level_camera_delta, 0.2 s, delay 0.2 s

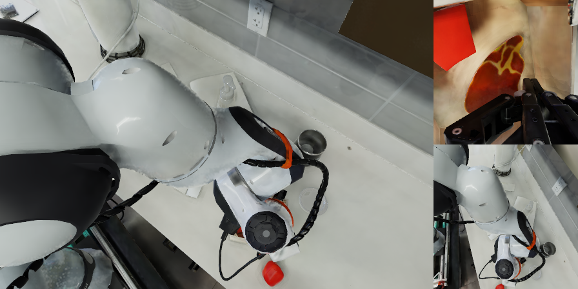R 160 791 189, 23 92 33, 39 -40 83, 1. Camera 820, 0 90 44, 100 0 0

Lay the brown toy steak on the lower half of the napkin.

R493492491496501505499
